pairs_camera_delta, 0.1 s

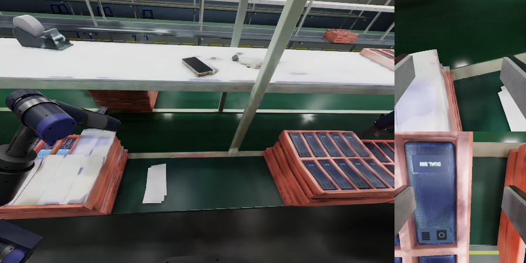R 814 12 687, -7 50 86, 100 -1 8, 66. L -349 -23 608, 0 12 99, 98 21 -2, 64. Camera 754, 5 -67 -74

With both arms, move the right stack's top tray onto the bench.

R: position x=+0 y=+0 z=+0 rotation rx=-0.1 ry=+0.1 rz=+0.0 grip=+1 | L: position x=+5 y=+1 z=-1 rotation rx=+0.3 ry=+0.1 rz=-0.1 grip=+1
